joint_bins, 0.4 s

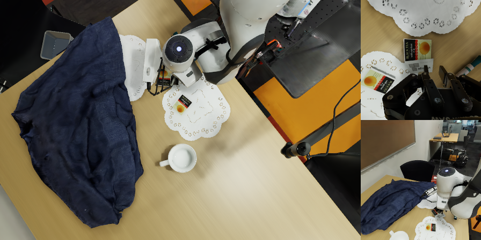R joints 25 33 -24 -138 15 164 -148, 452 -58 42, -7 -16 -98, -69 -71 17, 30. Camera 655 226 1129, -9 -11 -99, -79 62 0

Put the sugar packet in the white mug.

122 133 134 130 125 132 130 88
